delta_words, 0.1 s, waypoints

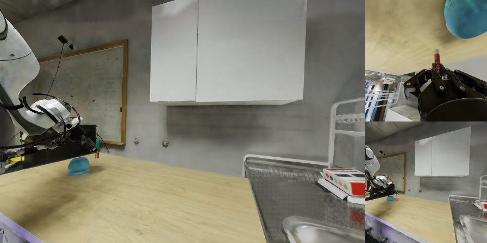R -491 194 744, 60 71 36, -51 -1 86, 18. Camera 325, 0 1 100, 100 -3 0

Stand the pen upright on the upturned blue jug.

R left 54 up 25 near 2 cw 1 tipright 1 close 18
